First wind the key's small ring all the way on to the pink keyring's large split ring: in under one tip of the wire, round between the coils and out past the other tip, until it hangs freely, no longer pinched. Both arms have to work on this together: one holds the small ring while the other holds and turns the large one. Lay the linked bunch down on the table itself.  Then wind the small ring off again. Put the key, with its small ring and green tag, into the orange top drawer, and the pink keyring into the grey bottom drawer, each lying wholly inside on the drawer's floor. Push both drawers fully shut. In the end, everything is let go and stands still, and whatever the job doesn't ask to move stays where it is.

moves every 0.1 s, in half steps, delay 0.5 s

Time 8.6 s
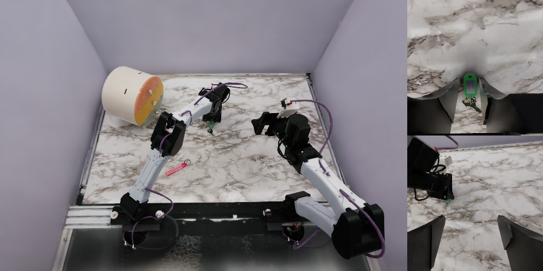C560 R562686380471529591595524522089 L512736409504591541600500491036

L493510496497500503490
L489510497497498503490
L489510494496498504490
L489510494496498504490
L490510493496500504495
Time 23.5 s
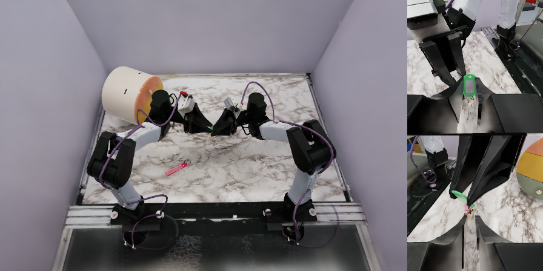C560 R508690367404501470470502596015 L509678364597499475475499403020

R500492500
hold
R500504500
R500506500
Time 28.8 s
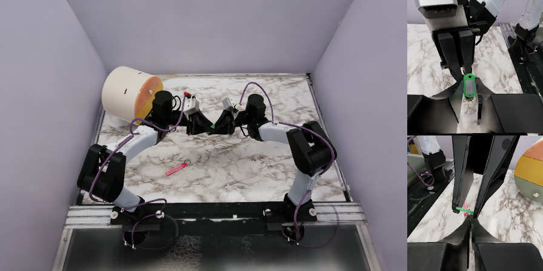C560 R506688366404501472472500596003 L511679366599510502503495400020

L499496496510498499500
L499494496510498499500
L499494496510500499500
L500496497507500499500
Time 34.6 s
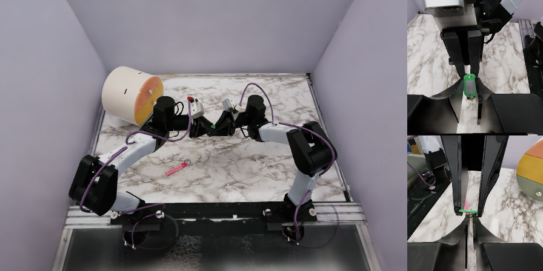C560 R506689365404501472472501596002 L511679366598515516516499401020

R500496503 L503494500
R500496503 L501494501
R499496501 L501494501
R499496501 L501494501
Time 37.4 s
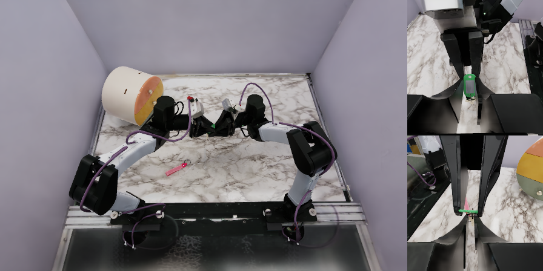C560 R506689365404501472472502596008 L511678366598514516516500401020

L499506499
R497500500 L499506499
R496502498 L499506499
R494502500 L499504499
R493502498 L499504499
R493502498 L500504497
R494502500 L500504497
R496502501500500500492 L499504499
R497502503500500500492 L499504499
R496502501 L499504499
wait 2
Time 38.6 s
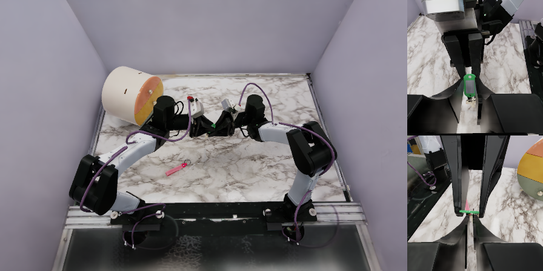C560 R506689364404501472472502596008 L511678366598514516516500401020

L499504501
R501504501
hold
hold
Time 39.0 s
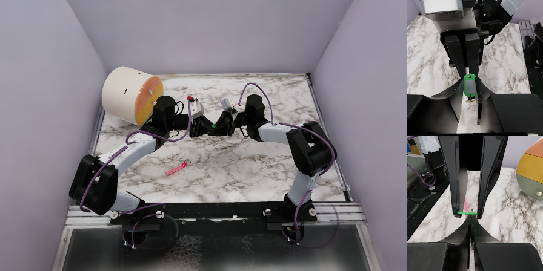C560 R505689365404501472472502596002 L511678366598514515516499401020

hold
hold
hold
hold
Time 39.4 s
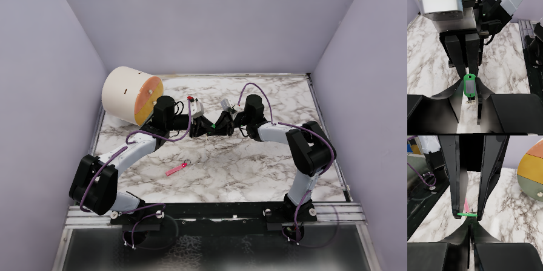C560 R505689365404501471471502596002 L511679366598515515516499401020

hold
L500500500500500500520
L500500500500500500520
L500500500500500500517
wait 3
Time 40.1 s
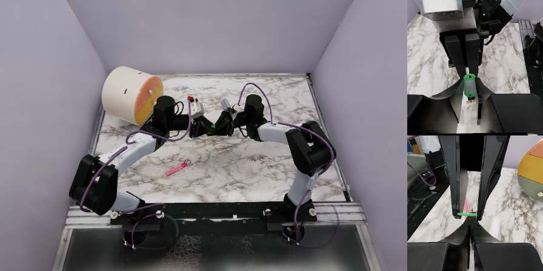C560 R505689365404501471471502596002 L511679366598515516516499401023

hold
hold
hold
hold
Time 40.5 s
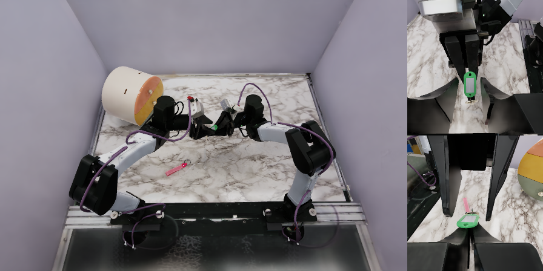C560 R505690365404501471471502596002 L511679366598515516516499401040

hold
L479498495
L456494492
L449498487493494510500
L448506486484486521500
R510498502500508500498 L461518482475482529500
R521500505500514500498 L464524488469478535500
R530500505500518500498 L465526495469474537500
R539498507501522501498 L462530495469472540500
R541494508503524503499 L463536491469472543500
R539494510504524502498 L465536489469472543500
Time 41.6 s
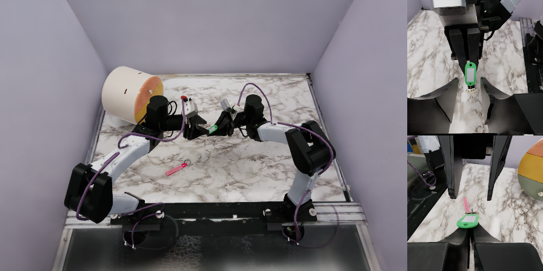C560 R505690365404501472472502596002 L504678364596521519521495402040

R538496508503524500499 L465538489471472542500
R538496508503524500498 L466542491469470543500
R539498510503524500498 L468550492468470542500
R539502510501524501499 L469554494465468542500
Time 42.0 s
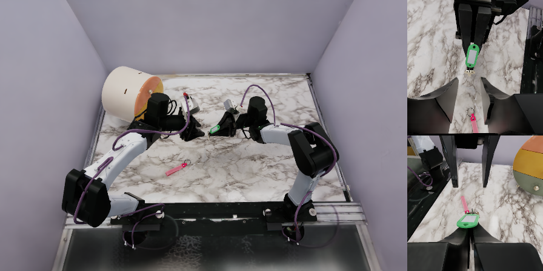C560 R509690366402502480480503598002 L500681363588539526534485407040

R539502510501524501499 L470558495465468542500
R539502510501524501498 L472556494465466542500
R530498505503518500498 L475556494466468540500
R518496502504512502498 L475556494469468540500
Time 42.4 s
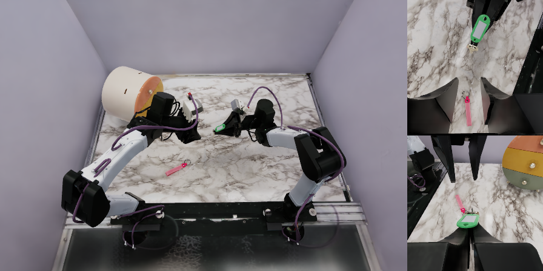C560 R514690367400502491491503600002 L496685361576557530547482414040

R510498499503506500498 L475556494469466540495
R509504497 L476558492469466540495
R507506496 L479560492469466540490
R507506496 L479562492471468539490
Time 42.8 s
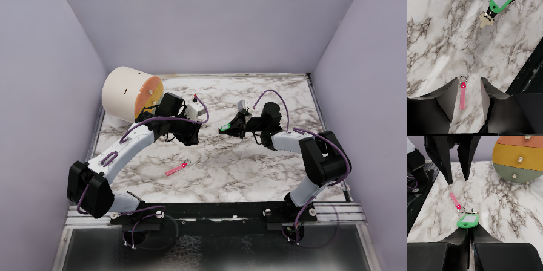C560 R519690369400502501501503600002 L493694360560575528561479424040

R507504496 L482566492472468540490
R506500497 L483566491472468540490
L486564491473468539490
L486558491475472535490
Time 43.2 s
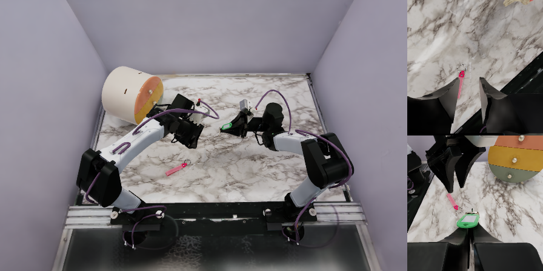C560 R519689369400501503503502600002 L491703359542588522574481436034

L486548491479474531493
R500504500 L487538493484480526500
L492530494488482522500
L492524494488486519500
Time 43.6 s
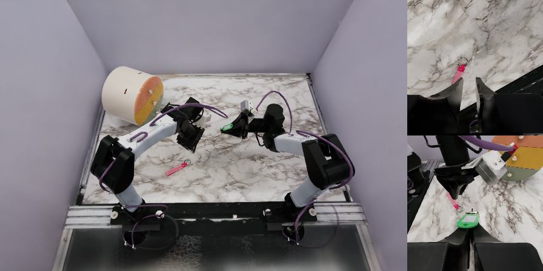C560 R520690369400502504504502600002 L490713358524596513584486448019

L492520494491488517500
L492518494491490517500
L492518494491490517500
L493518496491492517500
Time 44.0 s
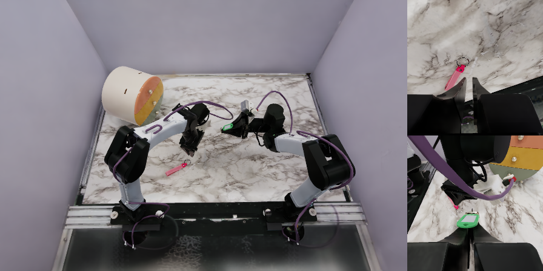C560 R520690369400502504504502600002 L489721357512599506590492457012

L493516496493492515500
L492510494493494513500
L492502494495496510500
L493498496497498508500
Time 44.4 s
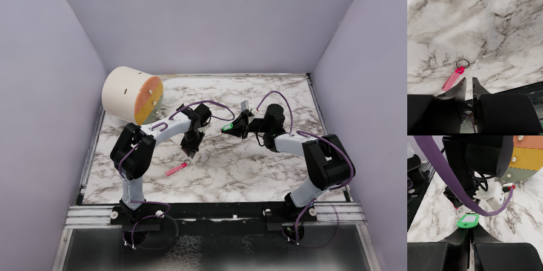C560 R520690369400502504504502600002 L489724356507600503592495461012

L493498496497498508500
L493498496497498508500
L493500496497498508500
L493502496497498506500
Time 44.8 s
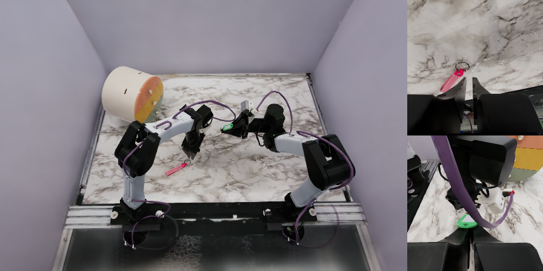C560 R520690369400502504504502600002 L489726357504600501593496464012

L494502497
hold
hold
hold
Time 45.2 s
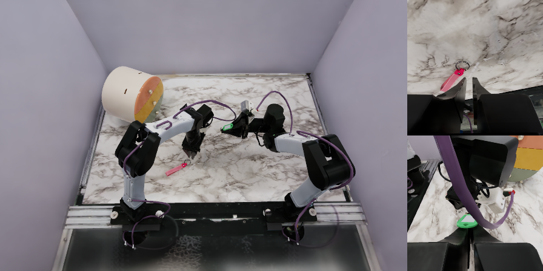C560 R520690369400502504504502600002 L489726357503600500593498464012

hold
L499514499500498500500
L497530494500494500500
L495542491500492500500
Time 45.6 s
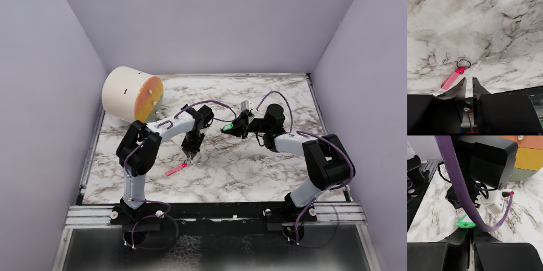C560 R520690369400502504504502600002 L488726356501600499594499465012

L492550486500490500500
L492546486500492500500
L495538491
L497532497
L497532497
L496534496
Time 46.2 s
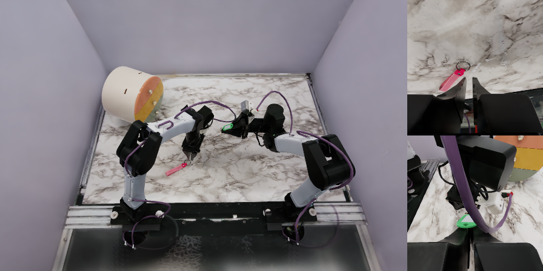C560 R520690369400502504504502600002 L488729355500600499594499467012

L494536494
L493534493
L493528493
L493522493
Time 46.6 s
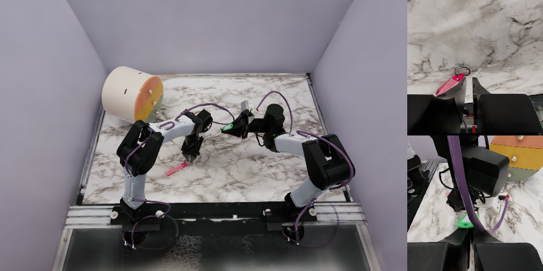C560 R520690369400502504504502600002 L488732355501600500595499469012

L494516494
L493514493
L492514491
L492514491
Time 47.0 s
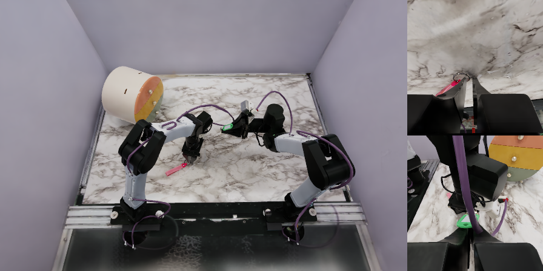C560 R520690369400502504504502600002 L488735355501600499595499469012

L493512493
L496506496
hold
hold
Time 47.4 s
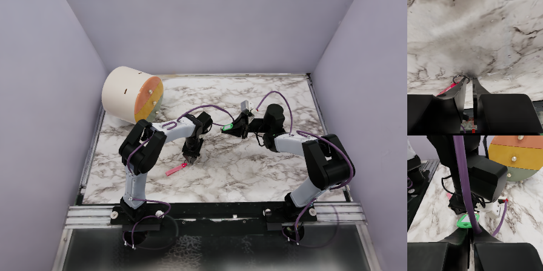C560 R520690369400502504504502600002 L488736355501600500595499469012

hold
L500506500
L500510500
L500510500
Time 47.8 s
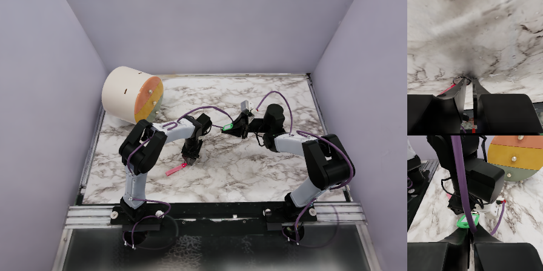C560 R520690369400502504504502600002 L487737354501600499595499469012

L500510500
L500508500
L500508500
L500508500
L500510500
L500510500
L500508500
L500508500
L500510500
L500510500
L500508500
L500508500
L500510500500500500488
L500510500500500500488
L497510500500500503493
L496508498
L496508501
L496508501
L494508500
L494508500
